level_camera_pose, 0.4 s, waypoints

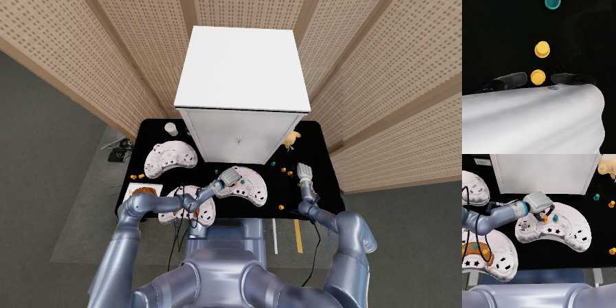R 411 863 226, -32 94 13, 36 -1 93, 33, tips 5 100 112, -7 129 139, -14 88 86, -30 82 72, -47 87 67. L 40 838 149, 26 94 -22, 66 -1 75, 16, tips -14 108 109, -3 124 138, 8 84 88, 24 83 75, 41 91 65. Camera 901, 2 93 37, 100 -2 0
R603716306468594513536499593033t500500500i500500500m500500500r500500500l500500500 L510710287526594478566499575016t500500500i500500500m500500500r500500500l500500500

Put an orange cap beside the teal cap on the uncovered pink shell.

R603719306468594513536500593039 L510711287526594478566499575000
